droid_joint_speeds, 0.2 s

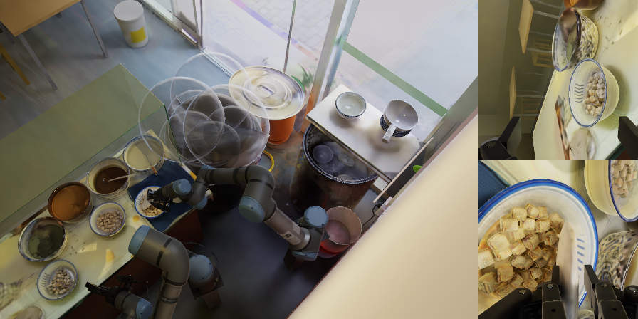R joints 135 -49 87 -169 -81 -100, 464 412 124, 35 57 -74, 39 63 67, 25. L joints 41 -98 -121 -229 -20 -13, 111 759 257, 70 62 -35, -14 -37 -92, 88. Camera -423 294 1993, 43 -19 -88, -40 -91 0

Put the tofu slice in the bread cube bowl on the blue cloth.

[-0.01, -0.08, 0.18, -0.10, 0.00, -0.02, 0.62, 0.00, 0.00, 0.00, 0.00, 0.00, 0.00, 0.00]
